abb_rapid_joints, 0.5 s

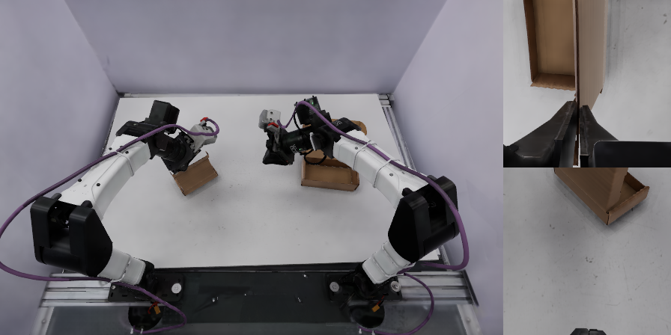R joints 27 95 78 -34 -43 -40, 318 -31 195, 10 82 -56, 99 -13 -1, 0. L joints -14 87 72 -51 13 39, 322 209 151, 32 -31 -89, -82 -57 -10, 1. Camera -110 9 862, 51 0 -86, 0 -100 0
T_ROB_R: MoveAbsJ [26.7,95.0,78.0,-34.1,-43.1,-39.5], vmax, fine, tool0;
T_ROB_R: g_MoveTo 0.0;
T_ROB_L: MoveAbsJ [-14.2,87.3,71.9,-51.0,13.1,39.4], vmax, fine, tool0;
T_ROB_L: g_MoveTo 1.3;

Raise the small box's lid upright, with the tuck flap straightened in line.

T_ROB_R: MoveAbsJ [26.7,95.3,77.9,-34.3,-42.5,-39.1], vmax, fine, tool0;
T_ROB_L: MoveAbsJ [-11.1,91.2,75.7,-57.0,17.6,42.8], vmax, fine, tool0;
T_ROB_L: g_MoveTo 0.0;
